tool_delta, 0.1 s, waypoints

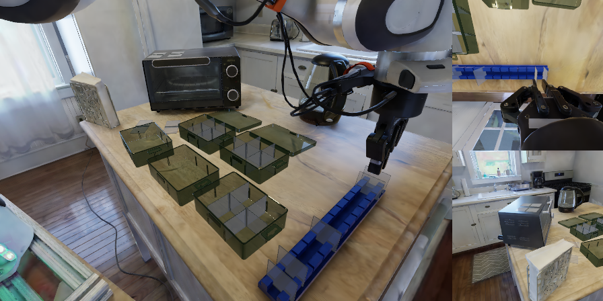R 294 291 382, 3 100 -5, 75 1 67, 22. Camera 384, -2 54 84, 100 4 0

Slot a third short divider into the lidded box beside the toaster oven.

R501499520499500501501
